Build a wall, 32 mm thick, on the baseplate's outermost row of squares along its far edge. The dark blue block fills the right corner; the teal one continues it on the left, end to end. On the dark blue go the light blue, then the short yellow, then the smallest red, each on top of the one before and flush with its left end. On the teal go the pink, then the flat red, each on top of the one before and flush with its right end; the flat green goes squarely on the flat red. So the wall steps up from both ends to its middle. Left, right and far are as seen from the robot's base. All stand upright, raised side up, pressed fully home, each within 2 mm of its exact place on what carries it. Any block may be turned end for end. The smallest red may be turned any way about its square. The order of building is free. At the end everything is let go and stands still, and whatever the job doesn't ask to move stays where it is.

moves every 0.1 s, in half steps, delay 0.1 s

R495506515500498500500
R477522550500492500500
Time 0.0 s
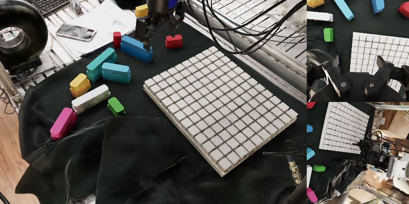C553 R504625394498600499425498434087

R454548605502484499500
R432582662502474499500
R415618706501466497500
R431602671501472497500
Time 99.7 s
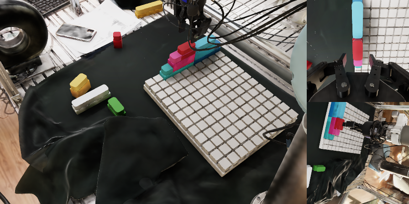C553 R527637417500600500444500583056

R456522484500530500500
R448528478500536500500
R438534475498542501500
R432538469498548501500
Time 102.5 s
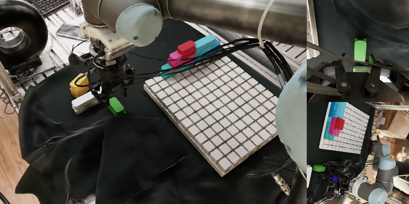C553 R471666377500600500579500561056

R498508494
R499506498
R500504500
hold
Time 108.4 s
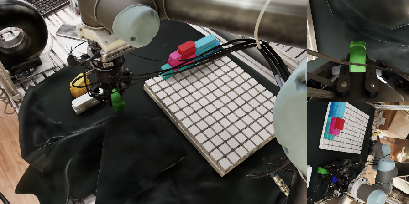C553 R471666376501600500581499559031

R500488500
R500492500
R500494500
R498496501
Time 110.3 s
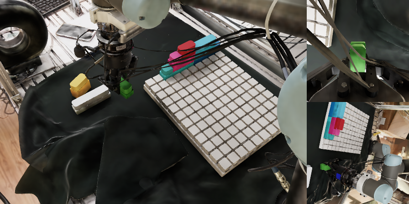C553 R477659384500600500564500577031

R573452570500438500490
R578450570500434500490
R584448570500430500490
R588448569500428500490
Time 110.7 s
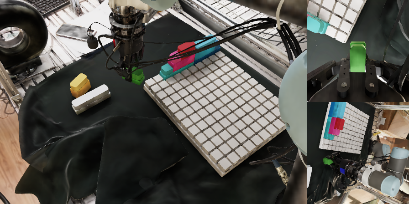C553 R485653392500600499542500591031

R590446568500428500490
R593446567500428500490
R595446564500428500490
R596446562500430500490
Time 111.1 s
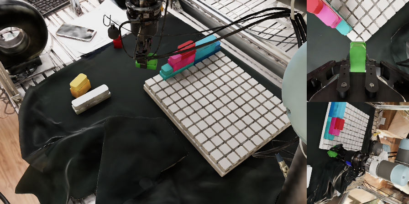C553 R495647400500600499514501599031

R595448558500430500490
R593450552500432500490
R589452549500434500490
R587454544500438500490
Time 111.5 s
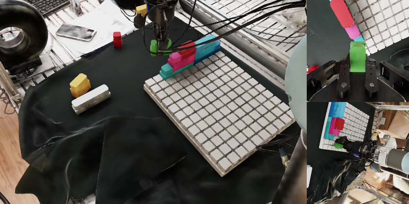C553 R506641407500600499484501599031

R582456539500442500490
R575460533500448500490
R568464529500452500490
R559468524500458500490
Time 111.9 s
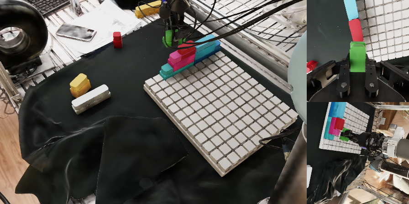C553 R516635412500600499460501592031

R552474520500464500490
R541478515500472500490
R531484510500480500490
R520490508500488500490
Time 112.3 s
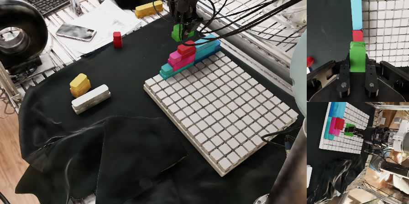C553 R522632414500600499446501584031

R512494504500494500490
R507496502
R504498501
hold
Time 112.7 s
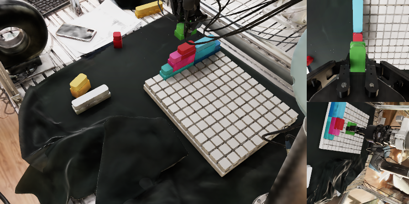C553 R524631415500600500443501582031

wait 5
R505512502
R509522507
R514532510500498500490
R517538511
R513542508
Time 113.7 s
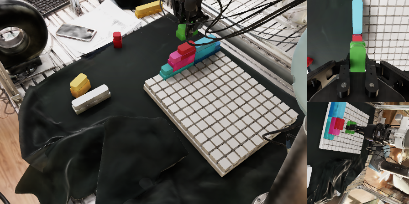C553 R525633416500600500443500582031

R508544506
R505544502
R501542502
R501542502
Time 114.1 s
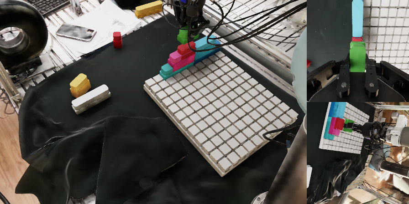C553 R527637416500600500443500582031

R501538502
R501534502
R500530500
R500528500
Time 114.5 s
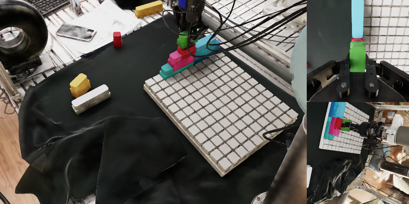C553 R527641416500600500443500582031

R500526500
R498526501
R498524501
R498522501
